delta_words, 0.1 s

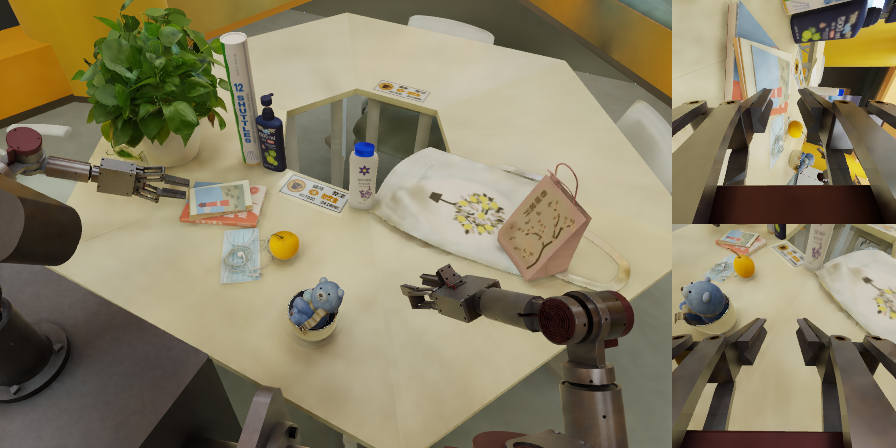R 162 751 540, -38 67 64, 86 0 51, 37. L -409 813 898, 89 41 20, 40 -91 9, 30. Camera 897, 0 73 69, 100 0 0

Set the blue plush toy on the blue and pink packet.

R right 0 open 1 L right 11 up 51 near 17 tipaway 3 cw 3 tipleft 2 open 1
